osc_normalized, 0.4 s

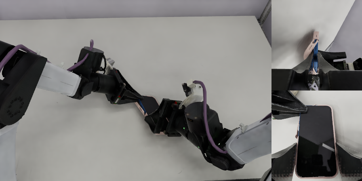R 261 -77 43, 79 45 -42, 21 -84 -50, 75. L 341 -17 43, 21 -81 -55, 28 -49 83, 8. Camera -108 24 707, 58 -5 -81, -5 -100 2

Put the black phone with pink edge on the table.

[-0.001, -0.001, 0.000, 0.000, 0.000, 0.000, -0.41, 0.038, -0.068, 0.127, 0.026, -0.091, -0.061, 1.00]
